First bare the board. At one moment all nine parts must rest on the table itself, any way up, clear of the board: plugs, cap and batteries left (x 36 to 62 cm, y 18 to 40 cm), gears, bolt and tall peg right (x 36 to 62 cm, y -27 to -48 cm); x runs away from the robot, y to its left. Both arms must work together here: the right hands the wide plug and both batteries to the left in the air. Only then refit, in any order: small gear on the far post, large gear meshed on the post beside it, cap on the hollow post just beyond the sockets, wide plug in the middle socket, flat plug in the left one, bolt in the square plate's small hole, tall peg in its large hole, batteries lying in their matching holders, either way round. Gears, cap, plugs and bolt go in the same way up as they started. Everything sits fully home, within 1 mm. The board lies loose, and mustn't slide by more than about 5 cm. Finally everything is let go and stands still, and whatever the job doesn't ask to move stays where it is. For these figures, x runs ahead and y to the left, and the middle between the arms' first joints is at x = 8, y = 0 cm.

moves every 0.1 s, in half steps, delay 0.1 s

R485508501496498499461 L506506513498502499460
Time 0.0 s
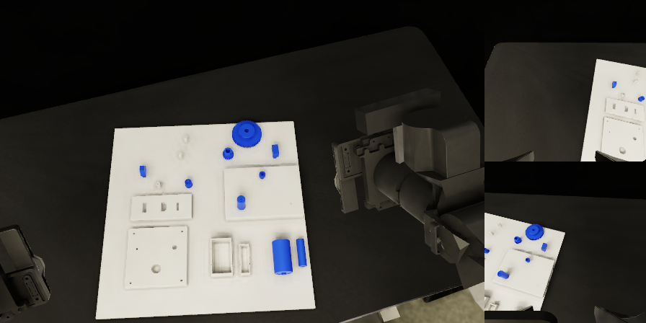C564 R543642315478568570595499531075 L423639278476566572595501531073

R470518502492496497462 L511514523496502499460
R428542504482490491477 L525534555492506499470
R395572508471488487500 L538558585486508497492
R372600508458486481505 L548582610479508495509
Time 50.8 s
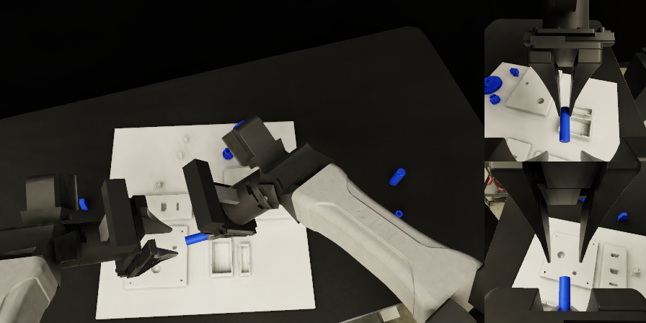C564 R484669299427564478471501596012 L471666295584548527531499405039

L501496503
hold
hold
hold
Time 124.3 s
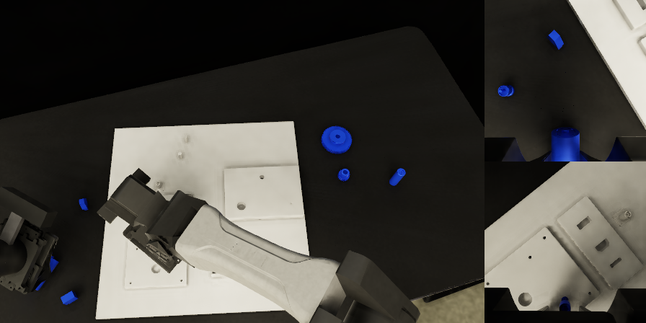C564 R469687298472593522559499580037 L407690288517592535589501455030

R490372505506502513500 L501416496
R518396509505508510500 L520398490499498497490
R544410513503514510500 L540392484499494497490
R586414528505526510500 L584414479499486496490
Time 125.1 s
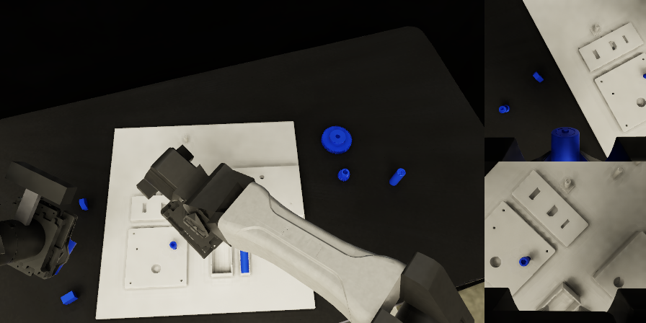C564 R494678303482596523573498568037 L430672291515590540592502461030

R629430567518546521500 L649494506513454494490
R625432567519546519500 L642488512517450493490
R628434571521546520500 L639484515519448494490
R630434571521546518500 L639484515519448494490
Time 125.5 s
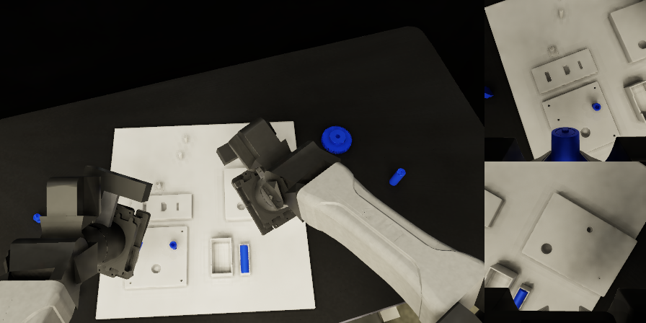C564 R519677310488596527588497548037 L457673292511589545597501474030

R634438571522544516500 L637486515517448493490
R635438569523542514500 L625490512515450493490
R635440567523538512500 L614494515515452495490
R635440567521536512500 L581510522512458496490
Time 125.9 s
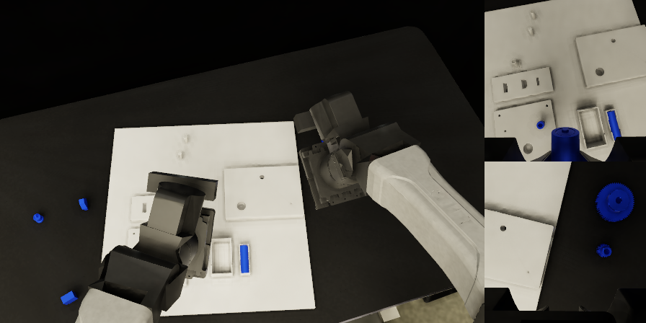C564 R545677319496596529597497522037 L482671292504586552600501491030

R635440567522536510500 L556526522510464497490
R625444566522532510500 L520544516507474498490
R613448570525528509500 L502552513504480499490
R577476565523520508500 L492550510504488499490
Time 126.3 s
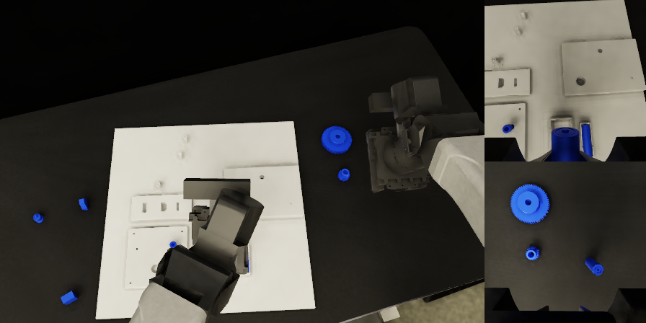C564 R566676324503595530600496502037 L490675294499584555600500501030

R550504558520512509500 L489552500500492500490
R519508549520504509500 L489542496497494501490
R502506541520500509500 L491530497
R497490533520498509500 L491522497
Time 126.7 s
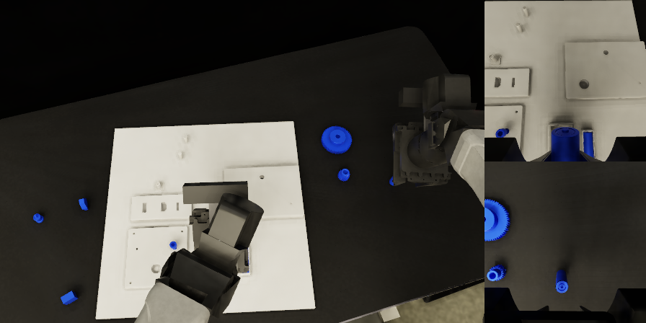C564 R576681327506595531600496493037 L490679295498583556600499504030

R497476533520498509500 L489520494
R498468535521498507500 L488522492
R499466534518500509500 L486522491495498502490
R498468529516500508500 L489520490495498502490
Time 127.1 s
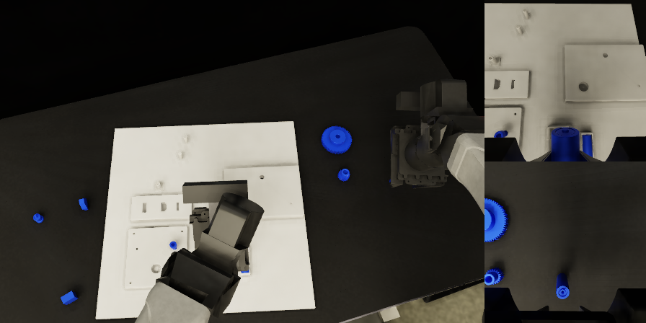C564 R576683328506594532600496494037 L490680296498582557600499505030

R497468527516500508500 L492516493
R498468525514500507500 L494506498
R498470523513500505500 L496500501
R498470518512500502500
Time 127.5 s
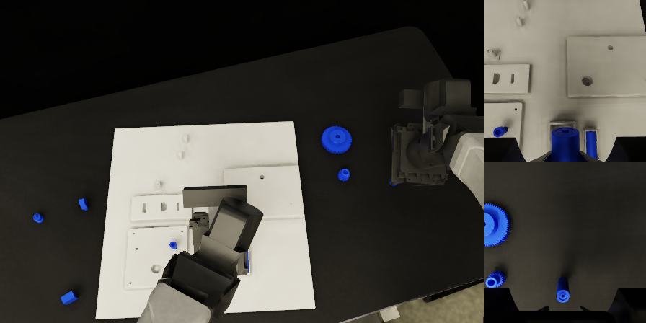C564 R575683329503594534600499494037 L490682294497583555600500505030

R498472516511500500500
R500472513509500499500
R500476511509500499500
R500482506
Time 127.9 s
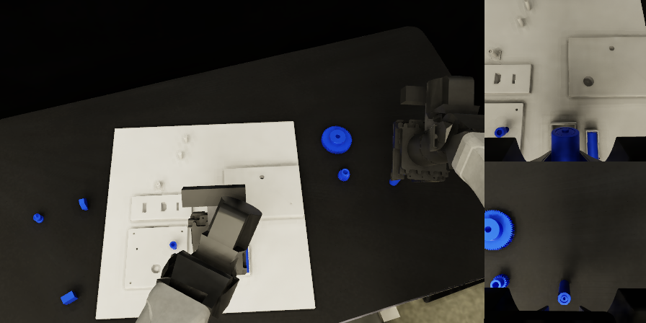C564 R575680331502592538600500494037 L489682295497583555600500506030

R500494500
hold
R501506498
R499506496
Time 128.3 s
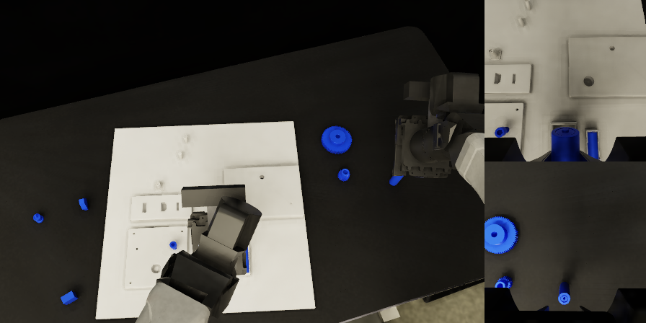C564 R575679332503592540600500494037 L489682294497583555600500506030

R499506497
R501506496
R501506496
R501506498
R501506498
R501506498
R499514502 L498504499
R500522506 L496510499498500499490
R501536509 L496514499
R501552509 L497514501497500497490
R501562504494500500500 L501512503
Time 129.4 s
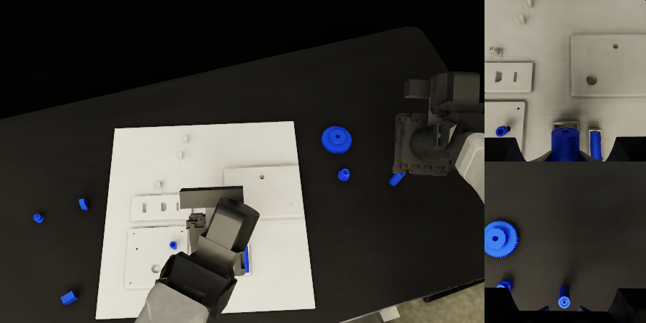C564 R575679334503590543600500494037 L488683294496583555600500506030

R499568496489500500500 L504510501
R498560489487500502500 L507510498
R498548487489500500500 L508510496
R498540487489500500500 L508510496
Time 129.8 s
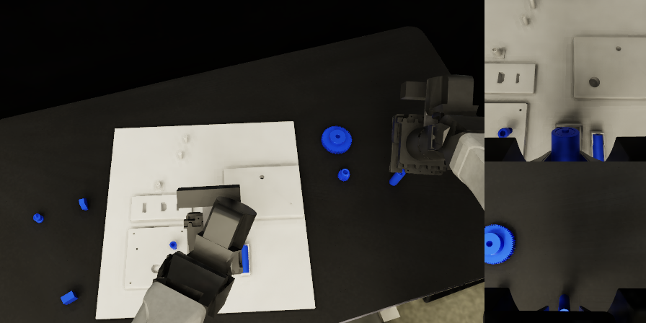C564 R575683336503590543600500494037 L487683295496583555600500507030

R498538487489500500500 L508510496
R499538485489500500500 L508508496
R499538485489500500500 L505506498
R498534482489500500500 L503502497
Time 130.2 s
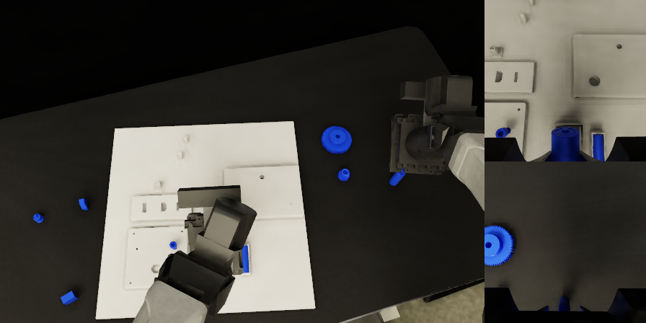C564 R575684336503590543600500494037 L488684295496584554600500507030

R498522487491500501500
R500508494
hold
hold
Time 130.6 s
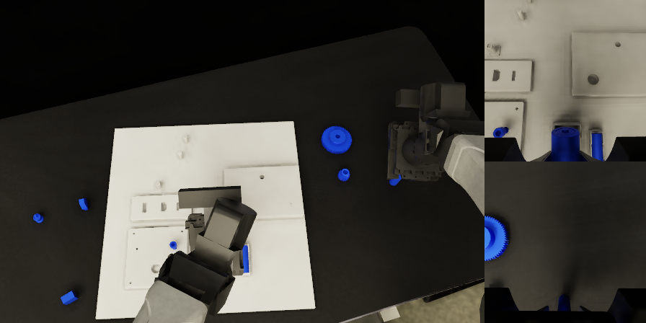C564 R575688334502592539600500494037 L488685294497584554600499506030

hold
R500500500500500500481 L502500494
R500502500500500500481 L504500489
R500502500500500500482 L502502488498500499490
R500502500500500500490 L500500487494500500490
R500502500500500500492 L498502489487500500490
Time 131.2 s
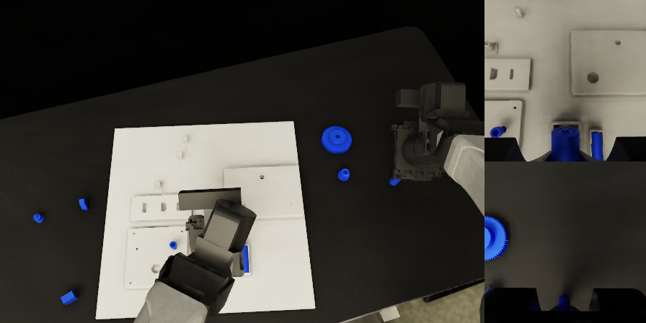C564 R575688334502592539600500494013 L488686294498584554600498506030

R500502500500500500493 L500504489481500500490
R500502500500500500493 L499508491474500501490
L499508491470502500490
L497502490472500501490
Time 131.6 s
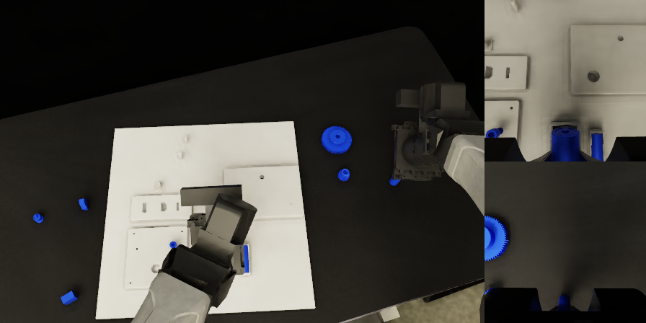C564 R575688334502592539600500494013 L489687294498588547600499506030

L497504490475500500490
L497504490481500500490
L497504490487500500490
L498504493491500501490
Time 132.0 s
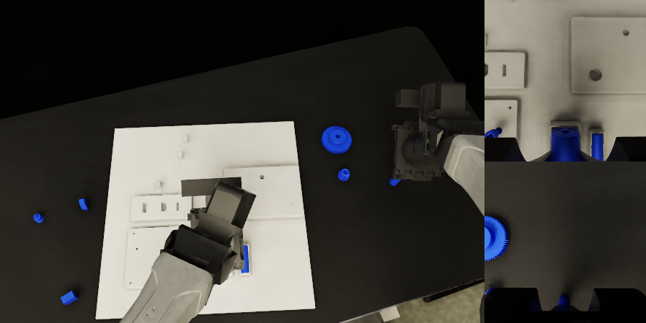C564 R575688334502592539600500494013 L489687294499591541600498506030

L499504497491500501490
L499504497491500501490
L499504497491500501490
L499504497493500502490
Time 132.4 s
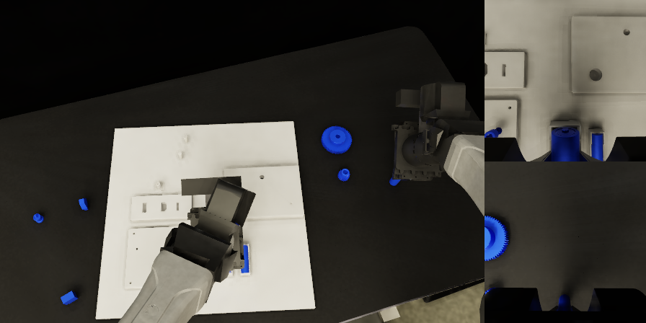C564 R575688334502592539600500494013 L489687294499592540600499506030

L499504497493500502490
L499504497493500502490
L499504497493500502490
hold
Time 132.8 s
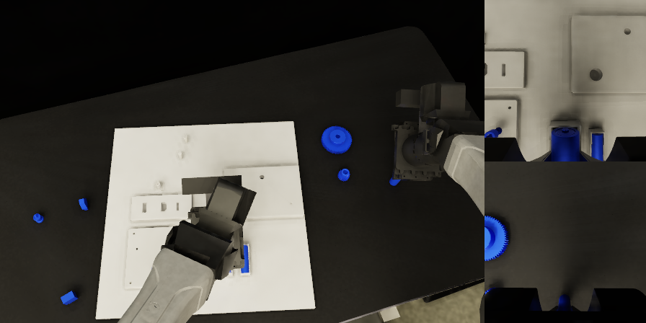C564 R575688334502592539600500494013 L489687294498592539600499506029

hold
hold
hold
hold
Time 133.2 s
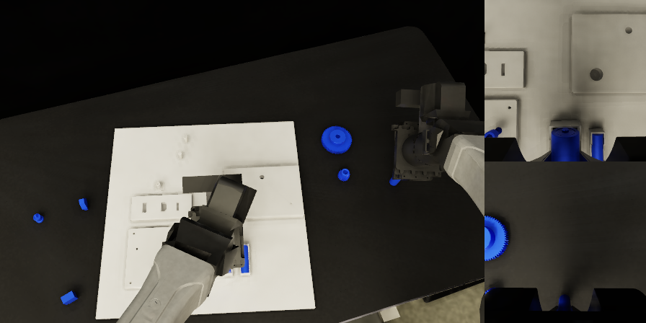C564 R575688334502592539600500494013 L489687294498593538600499506029

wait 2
L500498500500500500509
L499494502
R500490500 L499492502500500500519
R500478500 L499490504500500500517
R498444499 L497490503501500503511
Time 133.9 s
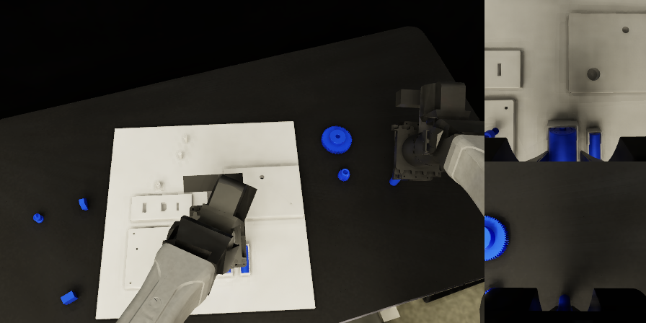C564 R575688334502592539600500494013 L490687294500593537600497506050

R499410497 L491488501
R481382493500496500490 L494462504506500502500
R465362492504492501490 L497442508508500501500
R424382469503482503490 L499410508508500501500
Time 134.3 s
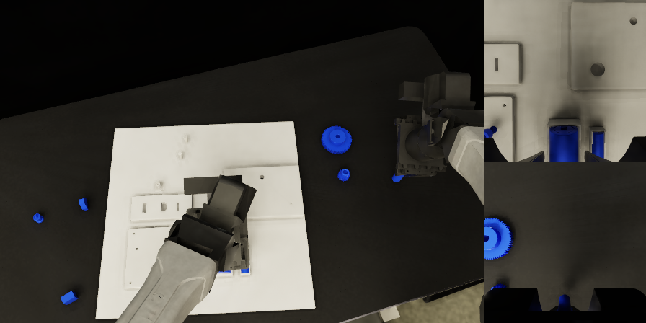C564 R575680335502593537600500494013 L489688293499594533600499506048

R386406445501472504490 L502382507511500500500
R353428429500462506490 L478388509513496500486
R343446423497460508490 L452408504512494502486
R345462417495462509490 L402432508513490505500
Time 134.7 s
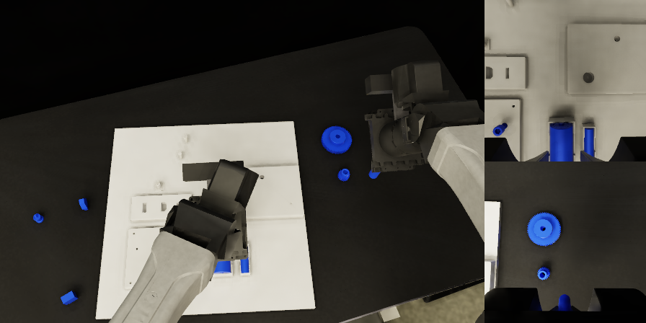C564 R554672329493592538599501516013 L488679295499594534600499507029

R348466419495464509490 L366440518520488505505
R350464419494466511490 L342448527524486504500
R350460421496466511490 L336456531528488506500
R351458424496466511490 L343460542530490506500
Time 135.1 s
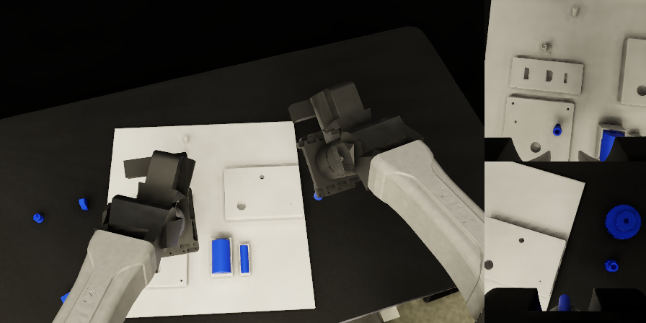C564 R528673318483593531592504539013 L463678297492594534598501521033

R350458428498466512490 L347460548533494508500
R346456437498466512490 L349456550535494508500
R344462443496466511490 L346456552535494510500
R345466441494466511490 L346456552532494511500
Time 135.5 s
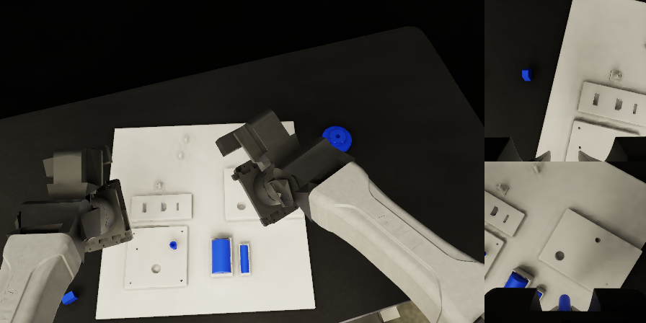C564 R502672307472593525580507560013 L436678301487591539595501531033

R349468436493464508490 L345460553532494511500
R349468434493464508490 L352468558529496513500
R352466433493464508490 L359474563529496513500
R370468437494468506490 L394498554525500513500
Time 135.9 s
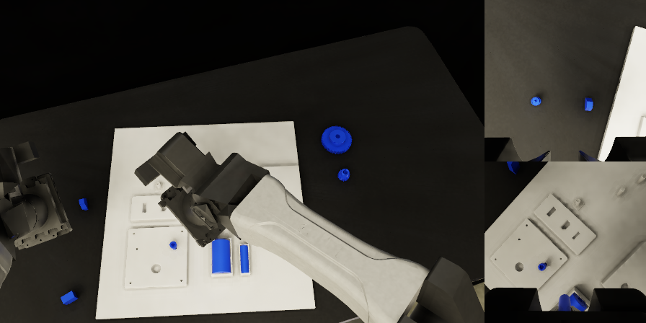C564 R476672298464592517564511576013 L411679305481588544592500540033

R389472442492470504490 L426516548523502512500
R431498454493478502490 L463518540519506511500
R465524468494486500490 L484516533516506510500
R493536478494492498490 L496504524512506508500
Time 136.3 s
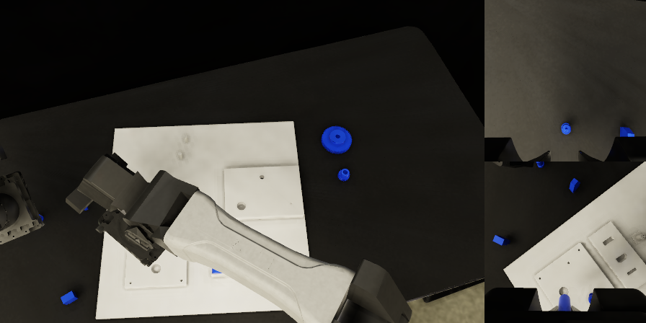C564 R460673292460591510554514583013 L402684308479585548591499542033

R495540490 L499492521512506508500
R493534495 L498484518510506508500
R487524500502496505490 L499484515509504510500
R485506501502496507490 L500484513507504509500
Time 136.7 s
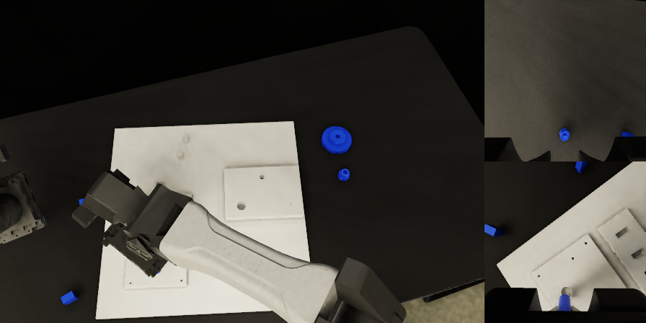C564 R461682289463593507553515583013 L401686309479585549591498541033

R484492503504496508490 L500484513507504509500
R486484504502498507490 L499484508506502506500
R489484500502498505490 L500484506506502506500
R492486497 L501484504504502506500
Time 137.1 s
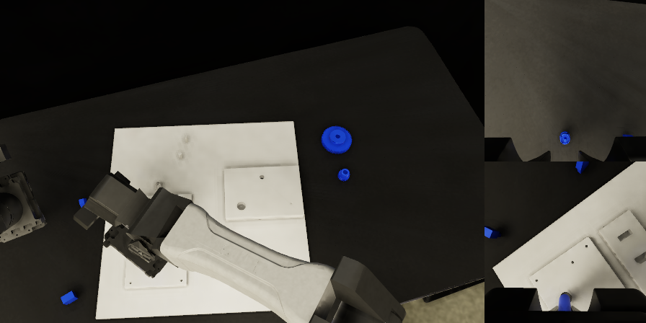C564 R460683290462592508553515584013 L401686310479583551592499540033

R492486497 L501482503
R494486498 L501478504
R496486501 L497480501
R496486501 L496482501
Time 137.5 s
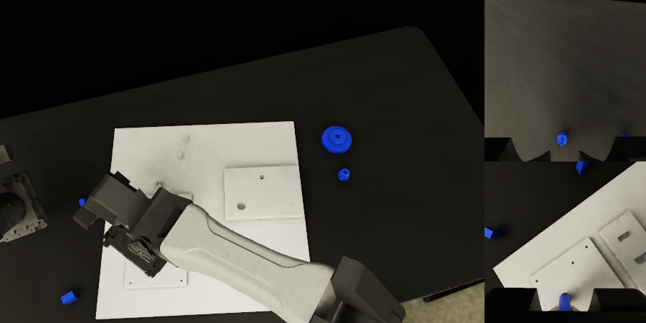C564 R460683290461592508553515584013 L402686311479583552592500538033

R496486501 L496486499
R496488501 L498494499
R497488503
R497488503 L499504497
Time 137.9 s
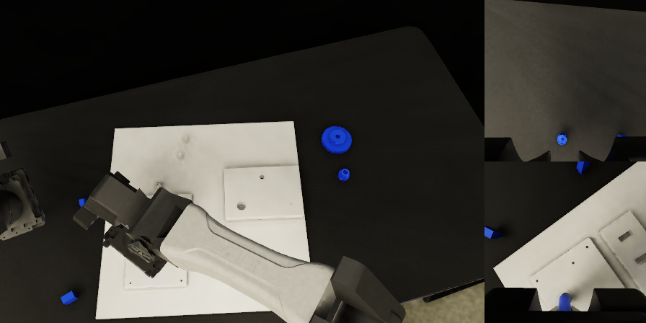C564 R460683290461592508553515584013 L401684311478582553592500538033

R497488503 L499504497
R497488501 L499504497
R498492499 L499504497
R500494500
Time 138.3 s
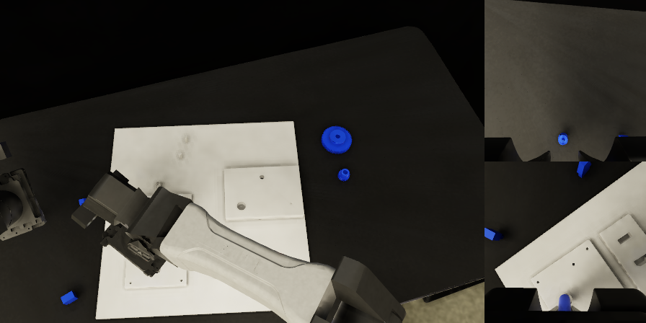C564 R459682290460592508552515584013 L401684311478582553592500539033

R502494501
R502494501
R503496499
R503498497
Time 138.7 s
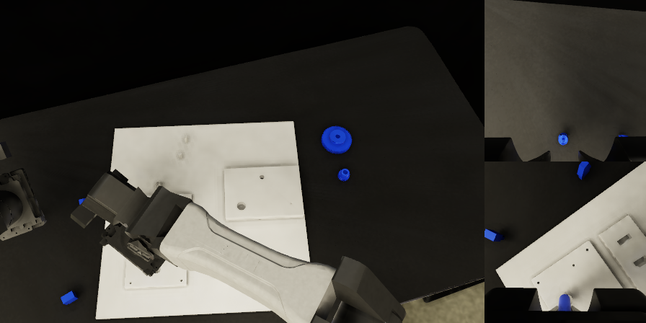C564 R459682290460591508552515584013 L401684311478582553592500539033

R503498497
R503498499
hold
R503498499
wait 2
R504504499 L496510505
R506510502 L492518510
R508514501498500499490 L490534516
R510518497 L488546521
R508518494 L489554519
R508516496 L492556516
R504510499 L493542513
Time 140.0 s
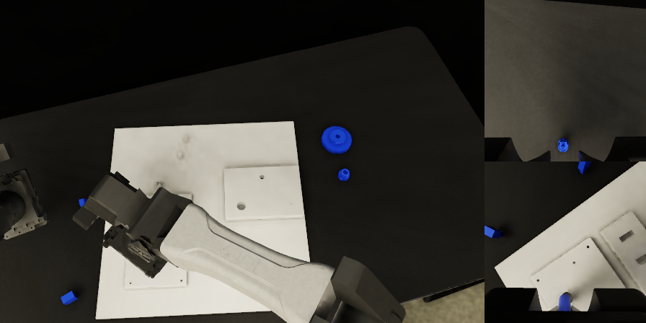C564 R460683289461592507552516584013 L401688312478582553592500539033

R502508501 L496530511
R502508501 L498528506
R502508501 L499528504
R499506502 L499530502
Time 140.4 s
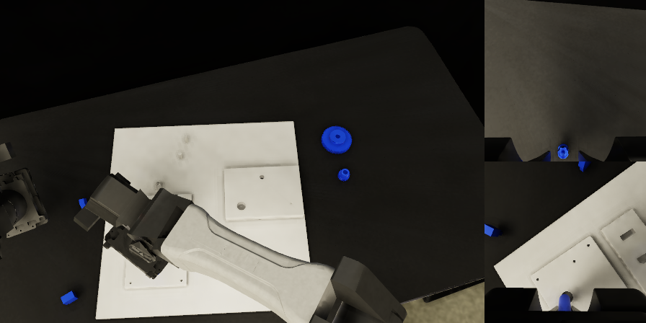C564 R460684289461592507552516584013 L400688313477581554592500539033

R499506502 L499530502
R499506502 L500528500
R499506502 L500518500
R499506502 L499504502
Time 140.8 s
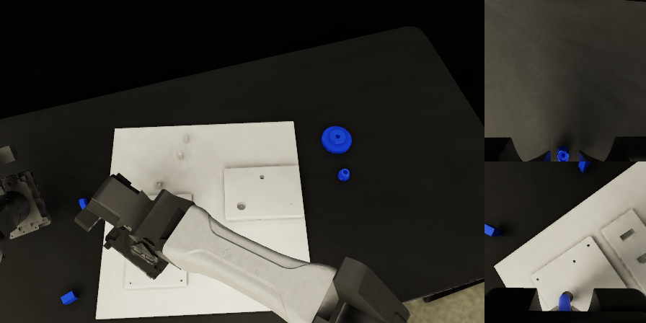C564 R460684289461592507552516584013 L400692313478582553592500539033

R499506502 L499496504
R502506501 L499496502
R502506501 L499496502
R502506501
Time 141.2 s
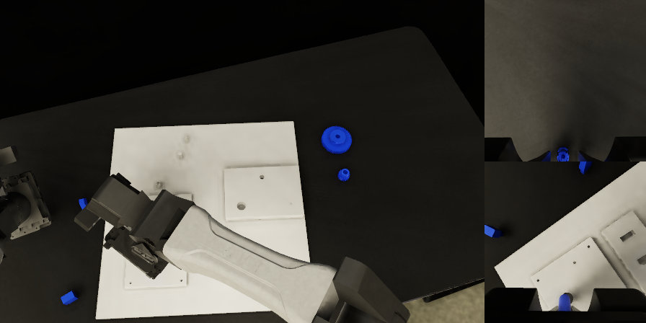C564 R460684289460591507552516584013 L400692313478582553592500538033

R504504499
R504504499
R503504503 L500500500500500500482
R502504507 L500502500500500500482
R504504512 L500502500500500500478
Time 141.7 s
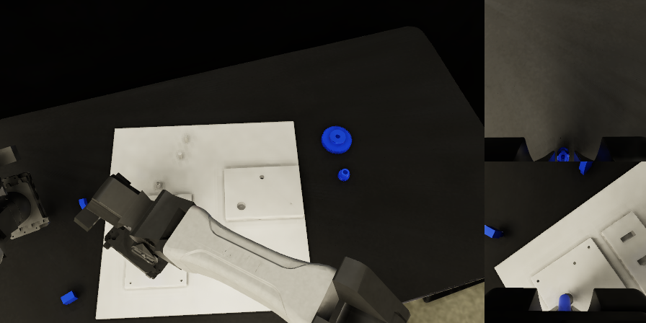C564 R460684289460591507552516584013 L400692314478582553592500538012

R507504517 L500502500500500500488
R507506517 L501502498500500500490
R505506515 L501502498500500500490
R505506515 L501502498500500500490
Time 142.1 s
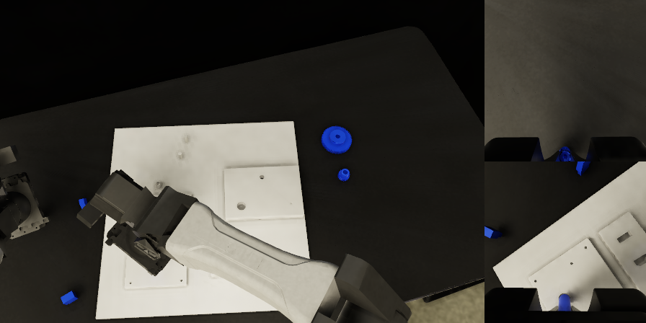C564 R460684290459591506551517584013 L400692314478582553592500538011

R505506515 L501504498
R503510510 L501504496
R501516504500502494490
R499516502502502494490
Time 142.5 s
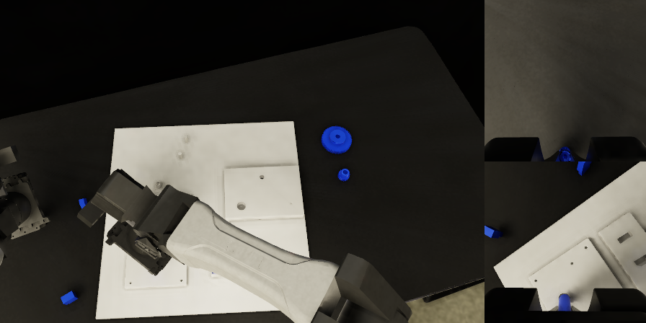C564 R460684290459591506551518584013 L400692314478582553592500538011

R497516497502502494490
R497516497502502494490
R496516499502502494490
R497516501502504494490
R497516501502504494490
R497516501502504494490
R497516501502504494490
R499516502
R499516502
R499512502
R501506504
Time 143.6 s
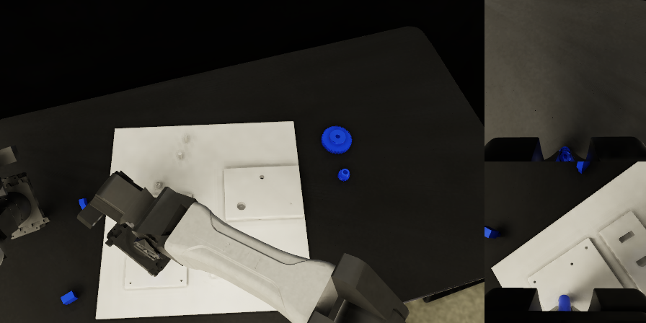C564 R460685290460591506552517584013 L400692314478582553592500538011

R501506503
R501506503
R501506503
R501504503
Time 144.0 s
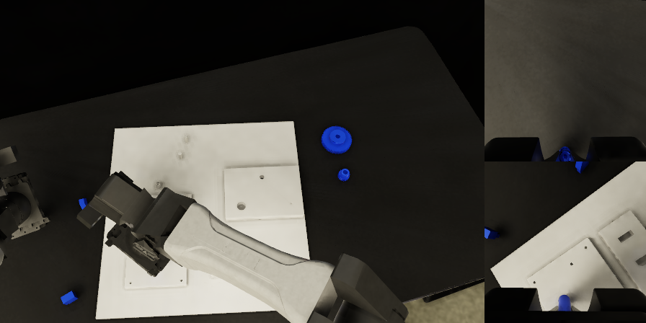C564 R460685290460591507552517584013 L400692314478582553592500538011

R501504503
R501504503
R501504503
R501504503
R501504503
R501504503
R500504500
R498502499503500499490
R498502499508500496490
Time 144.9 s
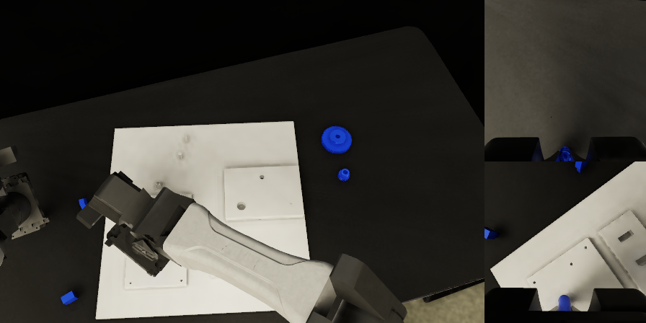C564 R460685290460592507552516584013 L400692314477582553592500538011

R499502497508500494490
R499502497511500493490
R499502497511500493490
R499502497513500494490
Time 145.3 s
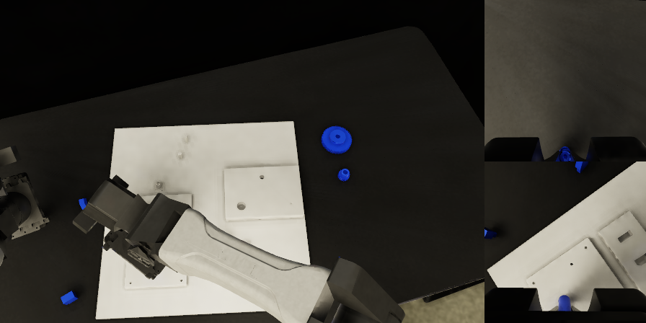C564 R460685290464592512553510584013 L400692314477582553592500538011

R499500497512500496490
R499500497510500495490
R499500497510500495490
R499506497507500498490
